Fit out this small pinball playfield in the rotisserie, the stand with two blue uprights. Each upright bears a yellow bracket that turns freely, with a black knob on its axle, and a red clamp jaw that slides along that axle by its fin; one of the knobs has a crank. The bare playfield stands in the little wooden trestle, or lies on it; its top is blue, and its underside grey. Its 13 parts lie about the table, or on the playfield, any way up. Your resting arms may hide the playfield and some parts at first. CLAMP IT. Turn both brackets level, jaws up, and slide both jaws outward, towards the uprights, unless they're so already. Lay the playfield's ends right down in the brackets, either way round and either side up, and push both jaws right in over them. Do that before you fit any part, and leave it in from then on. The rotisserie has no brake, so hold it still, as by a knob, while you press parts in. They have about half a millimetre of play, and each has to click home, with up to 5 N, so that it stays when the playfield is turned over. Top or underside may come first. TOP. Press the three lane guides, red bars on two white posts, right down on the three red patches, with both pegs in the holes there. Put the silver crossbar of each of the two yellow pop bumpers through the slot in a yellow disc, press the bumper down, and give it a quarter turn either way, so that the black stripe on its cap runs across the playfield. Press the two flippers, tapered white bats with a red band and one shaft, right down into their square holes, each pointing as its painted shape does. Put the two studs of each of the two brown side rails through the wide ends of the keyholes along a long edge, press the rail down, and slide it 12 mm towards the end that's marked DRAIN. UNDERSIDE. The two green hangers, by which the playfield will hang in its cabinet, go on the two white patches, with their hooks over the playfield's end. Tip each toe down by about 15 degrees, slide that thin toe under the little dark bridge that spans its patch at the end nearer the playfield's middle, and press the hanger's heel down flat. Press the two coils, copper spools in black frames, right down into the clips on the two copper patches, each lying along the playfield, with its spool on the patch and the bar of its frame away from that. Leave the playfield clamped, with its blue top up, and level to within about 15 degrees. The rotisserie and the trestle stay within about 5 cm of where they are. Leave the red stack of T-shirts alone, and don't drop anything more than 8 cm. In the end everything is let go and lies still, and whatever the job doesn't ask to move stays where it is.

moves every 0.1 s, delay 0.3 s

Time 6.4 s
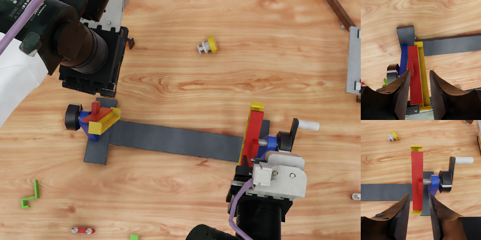C576 R529650272513534593599498487028 L469653300511598519597494478029

R499502499 L492506503495496505500
R499502500 L492503504496496504500
R500502500 L492503504497496504500
R500502500 L492504503496496504500
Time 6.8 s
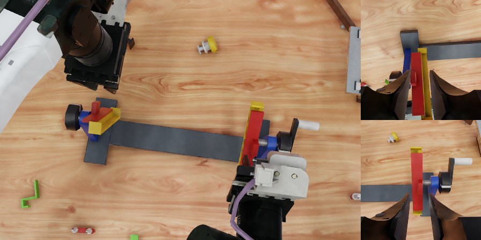C576 R529649272513534593599499487028 L468657303506599514598497481029

R500502500 L492504502496496504500
R500502500 L492501501497496503500
R500502500 L492499499498497503500
R500502500 L492496499499497502500
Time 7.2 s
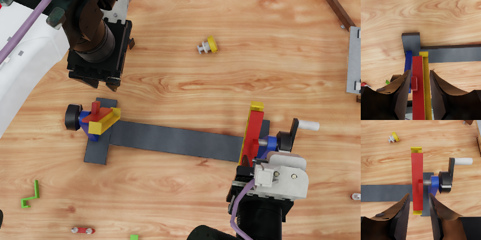C576 R529649272513534593599499487028 L468659305504599512598498482029

R500502500 L493496499499497502500
R500502500 L493496499499497502500
R500502499 L494496499499497501500
R500502499 L496497499
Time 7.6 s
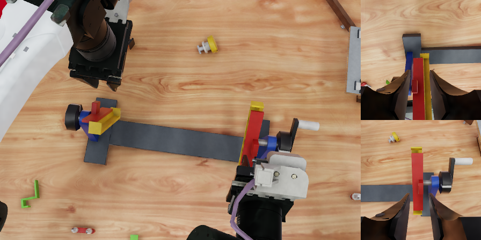C576 R529649272513534593599499487028 L467660305503599512598499483029

R500502499 L498499499
R500502499
R500502499
R500502499
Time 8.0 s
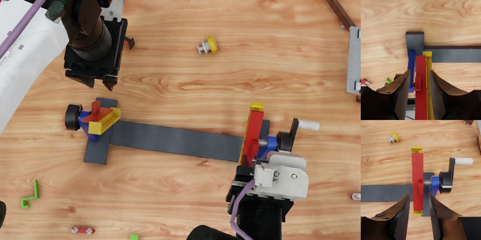C576 R529649272513534593599499487028 L466659305501599511599500485029

R501502500
hold
R503507505 L499502493
R504511510499501499500 L497503487
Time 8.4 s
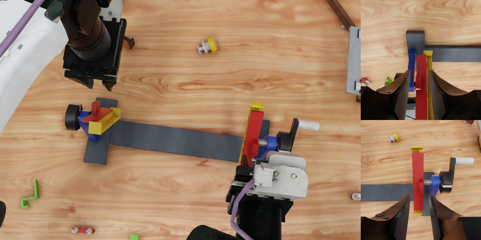C576 R528650272512534593599499487028 L466659304501599511599500486029

R504511510 L496504486
R505514510 L497500486503500499500
R503515508 L500493491506500498500
R503516508 L501491492507500497500
R503513507 L502491495507500498500
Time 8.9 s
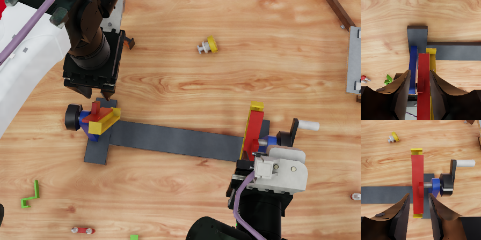C576 R529651274513535593599499487028 L464663300499600505599502486029

R502511506 L502494496506500498500
R502511506 L502496494505500498500
R503513506 L502498492504501498500
R504514506 L502497492504501498500
